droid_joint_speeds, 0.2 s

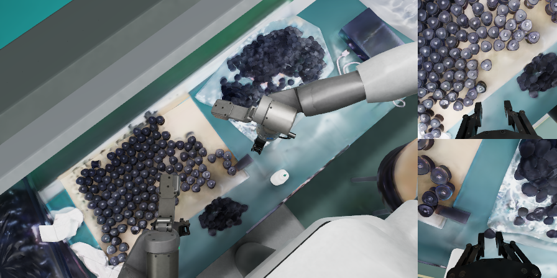R joints 56 55 -94 -112 123 50 -57, 277 -198 52, 0 -1 -100, 46 -89 1, 18. L joints -32 52 68 -129 -110 56 66, 255 108 100, 20 -17 -97, -65 -76 0, 35. Camera 193 45 1054, 17 -14 -98, -64 -77 0

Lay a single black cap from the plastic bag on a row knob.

[-0.03, -0.32, -0.01, 0.00, 0.45, -0.45, -0.47, 0.85, 0.00, 0.00, 0.00, 0.00, 0.00, 0.00, 0.00, 0.54]
